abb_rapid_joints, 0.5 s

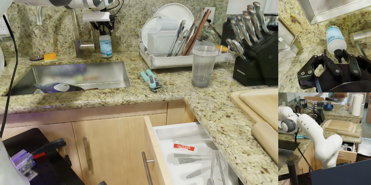R joints 35 57 5 -51 -6 134 1, 721 536 139, 37 25 -90, -60 80 -3, 55. Camera 42 -425 364, 62 63 -47, 71 -70 0
MoveAbsJ [34.6,56.9,4.6,-51.1,-6.4,134.4,1.3], vmax, fine, tool0;
g_MoveTo 55.0;

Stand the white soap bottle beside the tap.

MoveAbsJ [34.5,55.9,4.9,-52.6,-6.2,134.9,1.4], vmax, fine, tool0;
g_MoveTo 58.8;
